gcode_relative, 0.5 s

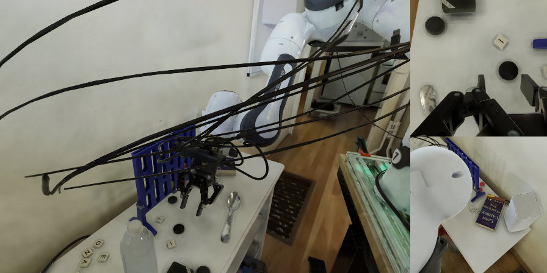R 521 154 69, 11 50 -86, 99 -12 6, 49. Camera 326 569 503, 32 -85 -42, -93 -36 1

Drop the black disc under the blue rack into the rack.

G91 G1 X10.1 Y-2.7 Z-21.1 A9.8 B0.6 C-8.3 S49.2
